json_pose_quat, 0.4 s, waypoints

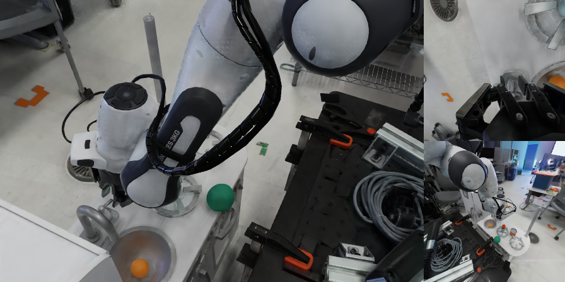R 708 108 67, 25 10 -96, -96 17 -24, 32. Camera 275 418 820, 31 -58 -76, -88 -48 0
{"arm": {"position": [0.708, 0.108, 0.067], "rotation": [0.129, -0.644, 0.753, -0.046], "gripper": 0.032}}

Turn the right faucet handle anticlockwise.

{"arm": {"position": [0.734, 0.113, 0.060], "rotation": [0.121, -0.753, 0.643, -0.067]}}
